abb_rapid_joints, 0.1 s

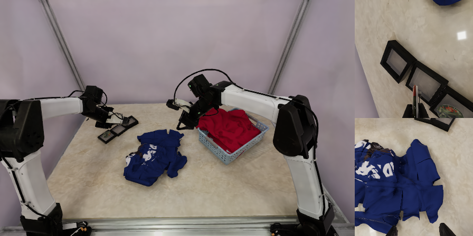R joints 38 124 113 -46 -23 -31, 381 -7 164, 15 62 -77, 97 -23 0, 45. L joints -5 111 80 -27 12 96, 473 319 96, 49 -25 -83, -82 19 -54, 4. Camera -166 -3 662, 76 1 -65, 0 -100 -2
T_ROB_R: MoveAbsJ [38.1,124.1,113.4,-46.5,-22.9,-31.2], vmax, fine, tool0;
T_ROB_R: g_MoveTo 44.5;
T_ROB_L: MoveAbsJ [-5.0,110.8,79.9,-27.5,11.7,96.0], vmax, fine, tool0;
T_ROB_L: g_MoveTo 4.5;

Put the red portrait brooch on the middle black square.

T_ROB_R: MoveAbsJ [36.3,121.0,113.1,-52.7,-22.3,-32.7], vmax, fine, tool0;
T_ROB_R: g_MoveTo 45.4;
T_ROB_L: MoveAbsJ [-4.7,111.6,77.0,-17.0,7.9,96.3], vmax, fine, tool0;
T_ROB_L: g_MoveTo 0.0;
